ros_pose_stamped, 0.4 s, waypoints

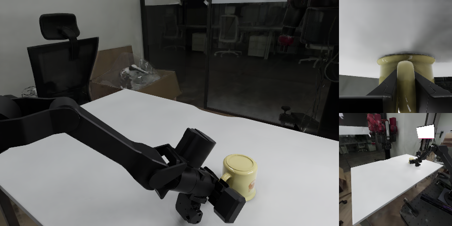R 550 -347 34, 72 -37 -59, 46 89 0, 11. Camera 98 -471 451, 77 48 -42, 52 -85 -2
pose: {position: {x: 0.5500, y: -0.3474, z: 0.0337}, orientation: {x: 0.209, y: 0.868, z: -0.107, w: 0.438}}
gripper: {position: 0.0114}

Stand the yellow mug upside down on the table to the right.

pose: {position: {x: 0.5460, y: -0.3452, z: 0.0239}, orientation: {x: 0.211, y: 0.873, z: -0.103, w: 0.426}}
gripper: {position: 0.0264}
